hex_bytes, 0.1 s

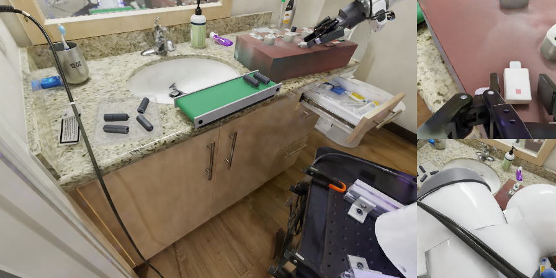R 372 243 762, -76 65 6, 8 0 100, 41. Camera 354, 3 70 71, 100 -4 0

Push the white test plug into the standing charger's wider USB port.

801804804800800800FC0
